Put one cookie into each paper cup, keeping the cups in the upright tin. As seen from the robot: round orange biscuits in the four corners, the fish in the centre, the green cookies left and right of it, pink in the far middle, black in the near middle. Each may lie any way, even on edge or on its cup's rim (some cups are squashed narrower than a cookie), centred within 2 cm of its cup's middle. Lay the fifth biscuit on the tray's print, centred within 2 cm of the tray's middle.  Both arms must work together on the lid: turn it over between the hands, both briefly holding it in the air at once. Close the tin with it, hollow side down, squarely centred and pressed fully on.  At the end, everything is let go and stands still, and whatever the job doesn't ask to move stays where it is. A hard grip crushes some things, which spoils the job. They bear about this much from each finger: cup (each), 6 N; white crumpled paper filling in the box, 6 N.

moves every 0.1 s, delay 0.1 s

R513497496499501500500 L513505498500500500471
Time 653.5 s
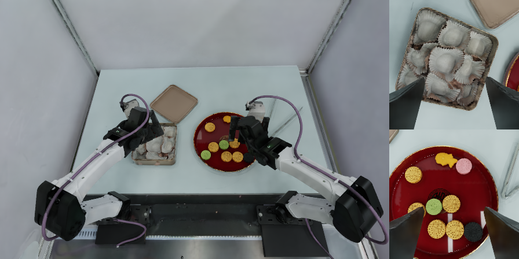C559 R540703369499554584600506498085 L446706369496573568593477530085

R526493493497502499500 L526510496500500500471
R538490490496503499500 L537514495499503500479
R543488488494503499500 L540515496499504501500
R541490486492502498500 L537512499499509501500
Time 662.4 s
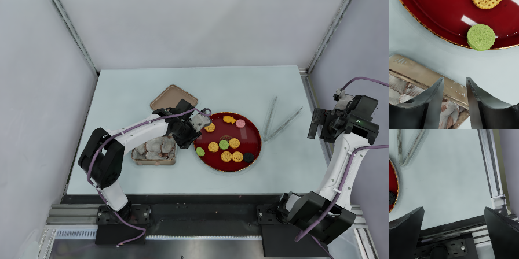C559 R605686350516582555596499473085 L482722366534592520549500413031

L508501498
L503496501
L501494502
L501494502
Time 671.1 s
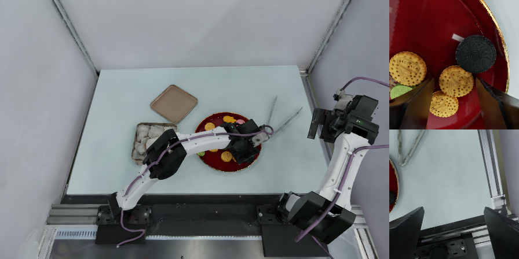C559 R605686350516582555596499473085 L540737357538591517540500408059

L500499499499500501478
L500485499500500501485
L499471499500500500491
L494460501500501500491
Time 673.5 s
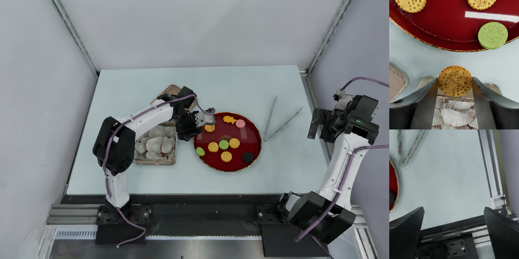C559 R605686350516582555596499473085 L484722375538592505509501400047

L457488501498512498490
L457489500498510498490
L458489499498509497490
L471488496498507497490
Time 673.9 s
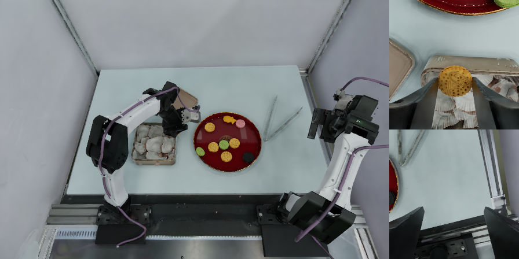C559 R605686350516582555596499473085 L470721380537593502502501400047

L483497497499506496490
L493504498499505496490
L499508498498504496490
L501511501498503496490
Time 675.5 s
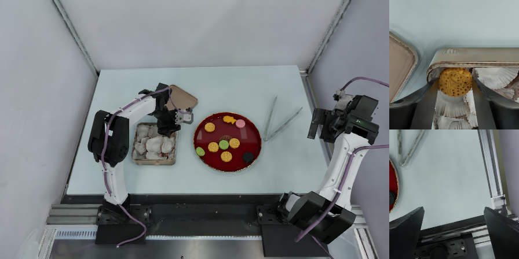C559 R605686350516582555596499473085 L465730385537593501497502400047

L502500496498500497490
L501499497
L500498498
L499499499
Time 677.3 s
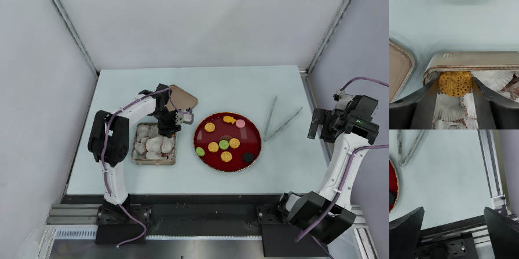C559 R605686350516582555596499473085 L466730383540592498497500400047

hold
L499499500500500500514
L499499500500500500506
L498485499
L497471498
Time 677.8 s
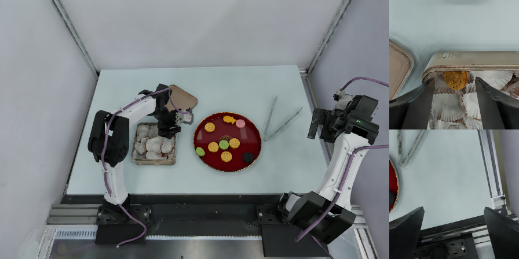C559 R605686350516582555596499473085 L466730383540592498497499400055

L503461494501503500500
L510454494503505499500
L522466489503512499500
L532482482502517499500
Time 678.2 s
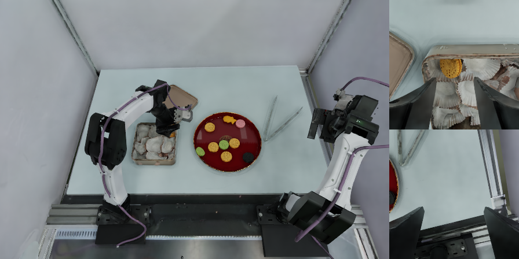C559 R605686350516582555596499473085 L466721381540592497496499400053

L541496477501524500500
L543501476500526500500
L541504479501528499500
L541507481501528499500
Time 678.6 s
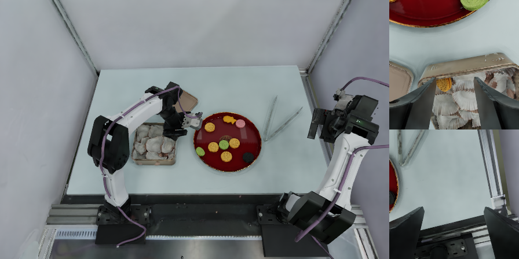C559 R605686350516582555596499473085 L476719373538592490475499403053

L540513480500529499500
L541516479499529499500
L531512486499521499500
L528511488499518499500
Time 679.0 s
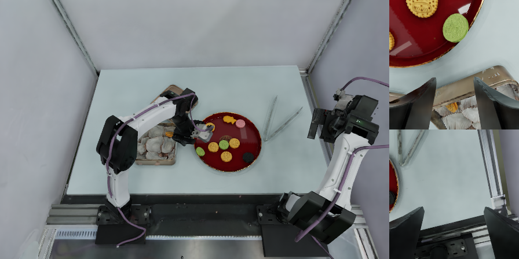C559 R605686350516582555596499473085 L487721367534592481451500413053

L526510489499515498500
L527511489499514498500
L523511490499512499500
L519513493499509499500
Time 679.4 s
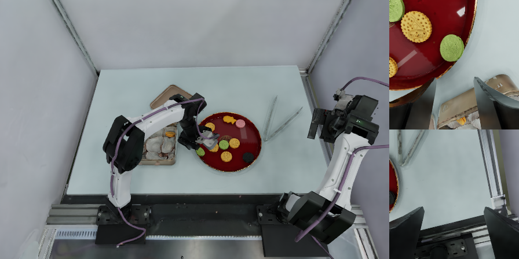C559 R605686350516582555596499473085 L493723363531592476440500420053

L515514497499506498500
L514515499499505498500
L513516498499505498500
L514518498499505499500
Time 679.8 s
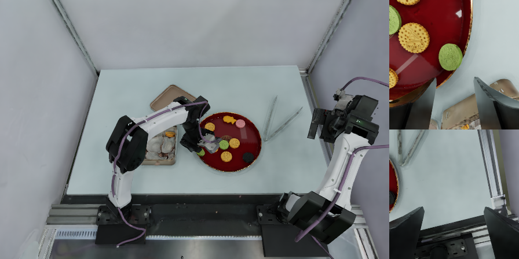C559 R605686350516582555596499473085 L494725361530592475436499423053

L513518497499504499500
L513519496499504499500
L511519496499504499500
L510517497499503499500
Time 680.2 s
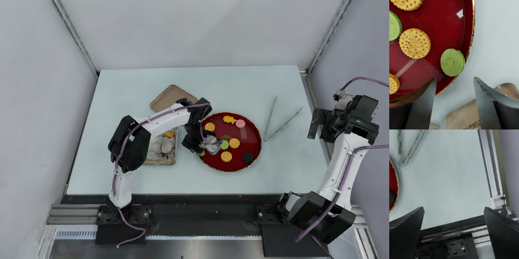C559 R605686350516582555596499473085 L496727361529592474435500424053

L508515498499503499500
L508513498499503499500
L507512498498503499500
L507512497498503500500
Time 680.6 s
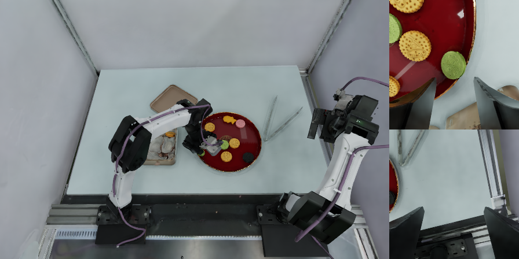C559 R605686350516582555596499473085 L496728361530592475434500425053

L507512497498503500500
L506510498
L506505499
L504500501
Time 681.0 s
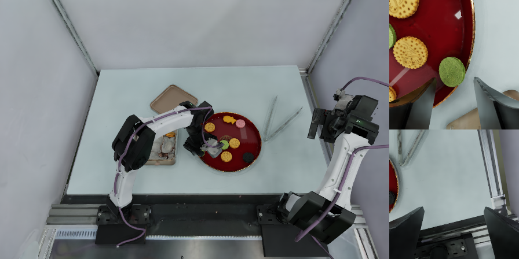C559 R605686350516582555596499473085 L497732360528592472433498426053

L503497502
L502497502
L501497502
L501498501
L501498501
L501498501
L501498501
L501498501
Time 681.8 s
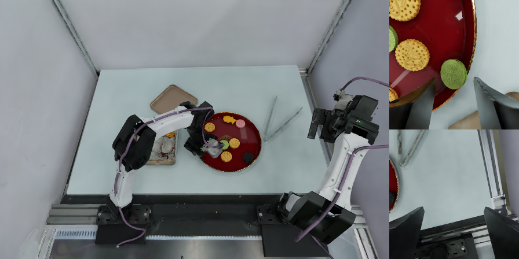C559 R605686350516582555596499473085 L498732360529592472432499426053

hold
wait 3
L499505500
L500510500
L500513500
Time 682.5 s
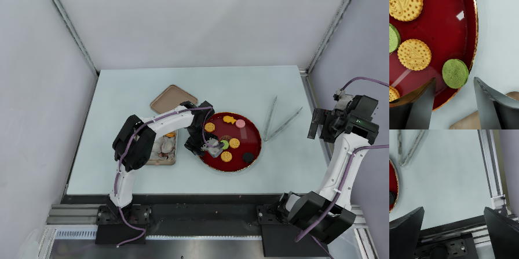C559 R605686350516582555596499473085 L498731360529592472432500426053

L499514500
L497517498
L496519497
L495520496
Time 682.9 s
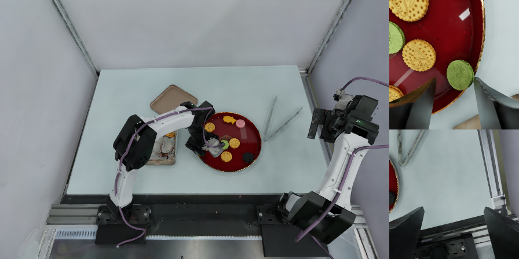C559 R605686350516582555596499473085 L500732361531592474432502426053

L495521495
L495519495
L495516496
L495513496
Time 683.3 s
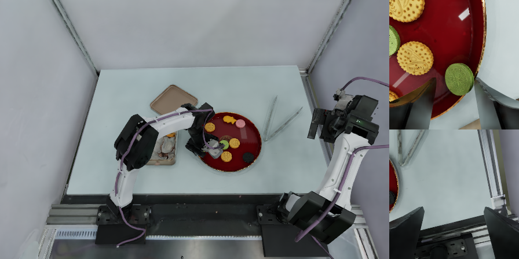C559 R605686350516582555596499473085 L499735361530592473432501426053

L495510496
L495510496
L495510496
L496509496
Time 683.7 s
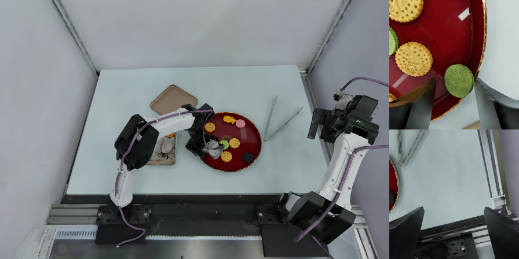C559 R605686350516582555596499473085 L499736361530592473432501426053

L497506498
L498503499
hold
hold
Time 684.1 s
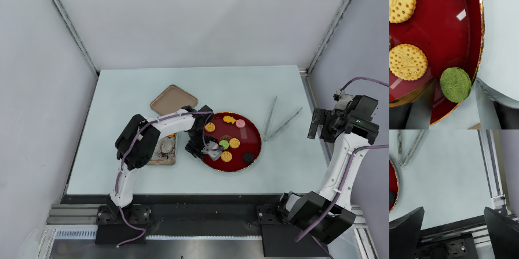C559 R605686350516582555596499473085 L498738360529592472432500426053

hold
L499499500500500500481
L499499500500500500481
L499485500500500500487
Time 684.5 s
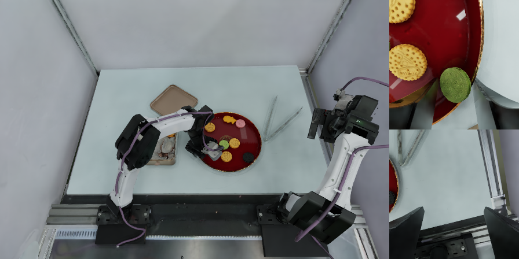C559 R605686350516582555596499473085 L498738360529592472432499426041

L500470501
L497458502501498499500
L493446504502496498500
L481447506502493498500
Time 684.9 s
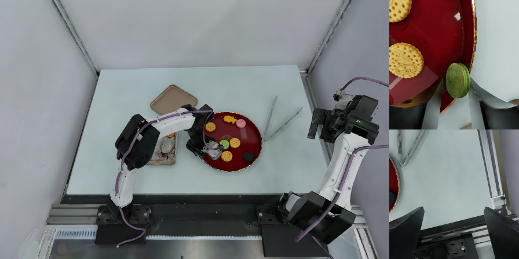C559 R605686350516582555596499473085 L498735360528592471432498426034

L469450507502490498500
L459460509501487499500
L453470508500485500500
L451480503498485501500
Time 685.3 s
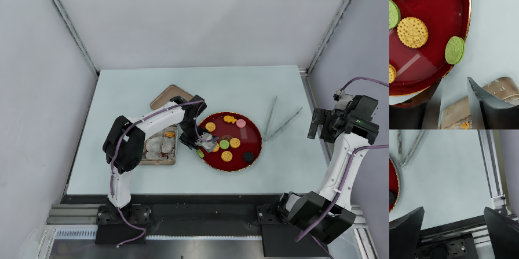C559 R605686350516582555596499473085 L491724363533591476438502421034

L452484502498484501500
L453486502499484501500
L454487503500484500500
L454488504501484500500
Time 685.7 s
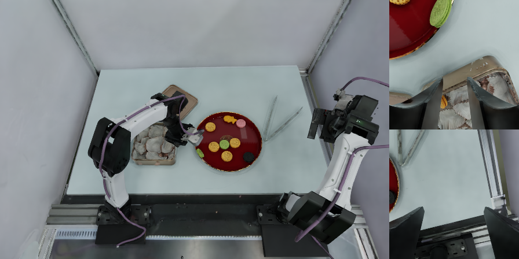C559 R605686350516582555596499473085 L476722365535591480451499413034

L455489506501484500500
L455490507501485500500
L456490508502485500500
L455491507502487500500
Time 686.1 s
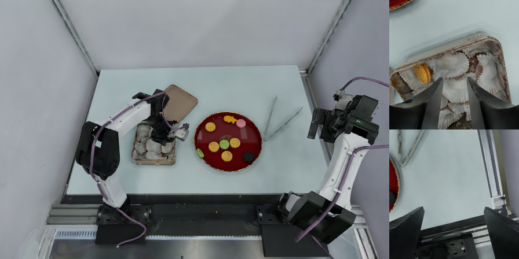C559 R605686350516582555596499473085 L462721367538591485466498406034

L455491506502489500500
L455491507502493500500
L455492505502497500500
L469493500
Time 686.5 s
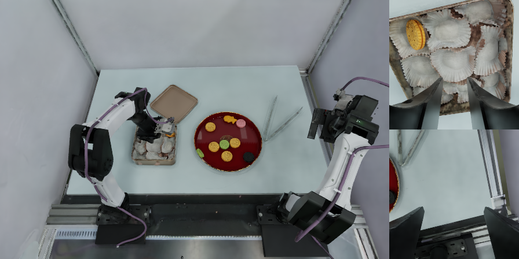C559 R605686350516582555596499473085 L448720370540591491480499402034

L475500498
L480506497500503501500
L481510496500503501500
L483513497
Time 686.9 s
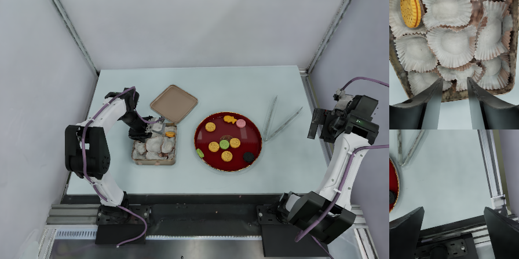C559 R605686350516582555596499473085 L440722371540591492480500402034

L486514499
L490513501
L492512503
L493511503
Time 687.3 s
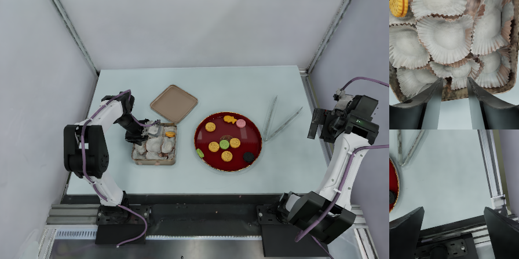C559 R605686350516582555596499473085 L436725370540591491480499402034

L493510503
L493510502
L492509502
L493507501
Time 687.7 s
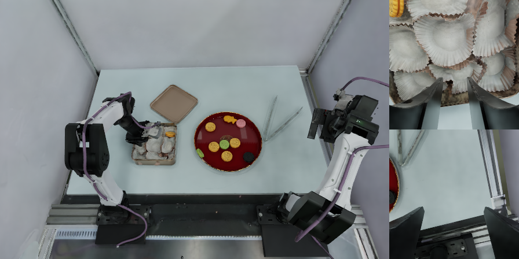C559 R605686350516582555596499473085 L436728370540591491479500402034

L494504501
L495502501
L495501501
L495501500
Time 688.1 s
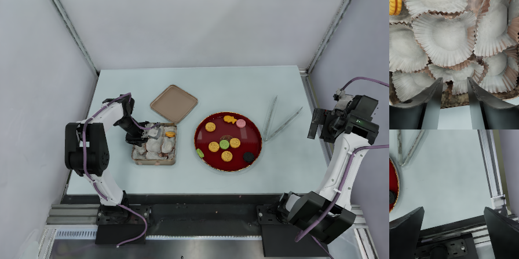C559 R605686350516582555596499473085 L435729371540591491479500402034

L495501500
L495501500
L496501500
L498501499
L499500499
